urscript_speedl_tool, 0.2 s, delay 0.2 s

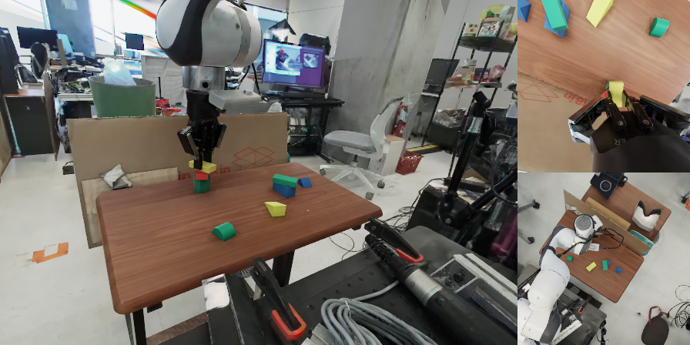R -111 243 595, 0 100 -1, -50 -1 -87, 29. Camera 319, 4 40 92, 100 -9 0

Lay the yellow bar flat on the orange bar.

speedl(in_tool([-0.001, -0.001, -0.003, 0.00, 0.00, 0.00]), a=5)
rq_move(255)
